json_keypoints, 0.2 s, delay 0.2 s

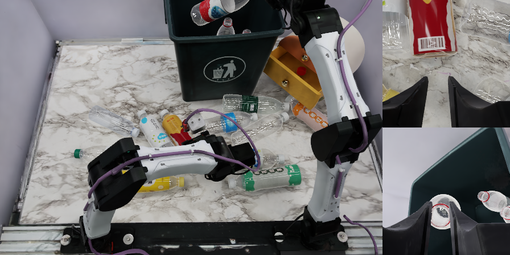R 563 -150 422, 95 24 -19, 3 -68 -74, 24. L 231 14 87, 70 30 -65, 44 -90 6, 28. Camera -168 36 974, 48 0 -87, -1 -100 0
{"right": {"points": [448.5, -179.5, 445.1, 562.0, -135.4, 438.4, 563.2, -164.9, 406.3]}, "left": {"points": [147.7, -22.4, 165.2, 242.1, -8.0, 88.6, 220.7, 35.4, 85.7]}}

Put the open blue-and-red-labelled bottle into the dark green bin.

{"right": {"points": [475.5, -163.1, 371.4, 564.4, -98.5, 321.0, 574.8, -125.0, 313.9]}, "left": {"points": [146.5, -20.1, 163.9, 239.6, -3.4, 86.4, 219.5, 39.8, 86.2]}}
